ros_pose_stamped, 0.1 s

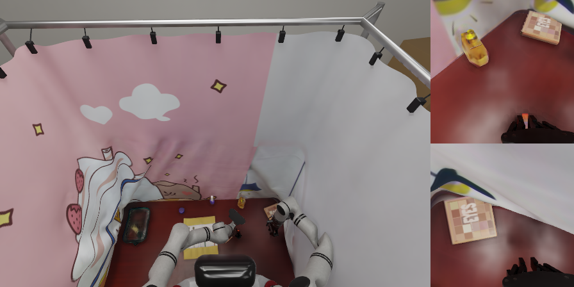R 341 -290 70, 0 0 -100, -98 -18 0, 15. L 364 -106 14, 28 -33 -90, -76 -65 0, 15. Camera -56 33 1316, 64 -2 -77, -3 -100 0
right_pose: {position: {x: 0.3407, y: -0.2896, z: 0.0701}, orientation: {x: -0.767, y: 0.642, z: 0.000, w: 0.002}}
right_gripper: {position: 0.0145}
left_pose: {position: {x: 0.3641, y: -0.1060, z: 0.0139}, orientation: {x: 0.886, y: -0.409, z: 0.199, w: 0.094}}
left_gripper: {position: 0.0152}

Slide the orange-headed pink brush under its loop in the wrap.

right_pose: {position: {x: 0.3406, y: -0.2897, z: 0.0701}, orientation: {x: -0.767, y: 0.642, z: 0.000, w: 0.002}}
right_gripper: {position: 0.0149}
left_pose: {position: {x: 0.3642, y: -0.1056, z: 0.0116}, orientation: {x: 0.886, y: -0.409, z: 0.199, w: 0.093}}
left_gripper: {position: 0.0088}
